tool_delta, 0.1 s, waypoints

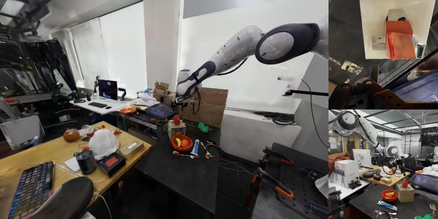R 122 334 828, -4 96 27, -98 1 -18, 76. Camera 616, 0 37 93, 100 -1 0

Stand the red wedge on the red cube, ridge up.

done
